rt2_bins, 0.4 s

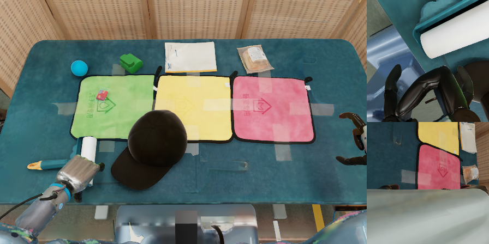R 301 -394 233, 48 51 -71, 83 -1 55, 96, tips -18 78 133, -24 158 136, -35 86 99, -47 84 79, -64 80 72. L 231 287 53, -21 -23 -95, 90 -42 -10, 95, tips 36 76 129, 48 157 129, 46 83 83, 57 81 65, 70 83 52. Camera -5 4 844, 50 1 -87, 1 -100 0

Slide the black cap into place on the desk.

0 128 128 128 128 128 128 2 128 128 128 128 128 128 128 128 128 128 128 128 128 128 128 129 127 112 128 128 128 0 128 128 128 128 128 128 128 128 128 128 128 128 128 128 128
